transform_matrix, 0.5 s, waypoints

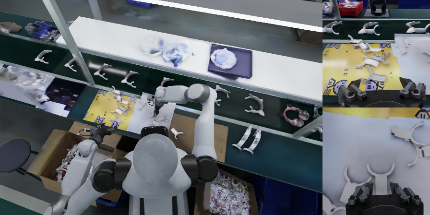R 536 1 24, 7 20 -98, 98 -18 3, 40. L 413 315 119, 78 -25 -58, -29 -96 2, 90. Camera -168 -9 1271, 52 -3 -85, -5 -100 0
right matrix: 0.166 0.984 0.070 0.536 0.964 -0.177 0.200 0.001 0.209 0.035 -0.977 0.024; gripper: 0.040
left matrix: 0.561 -0.286 0.777 0.413 -0.149 -0.958 -0.245 0.315 0.814 0.022 -0.580 0.119; gripper: 0.090

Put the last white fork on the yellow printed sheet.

right matrix: 0.358 0.930 0.088 0.492 0.913 -0.368 0.174 -0.040 0.194 0.018 -0.981 0.062
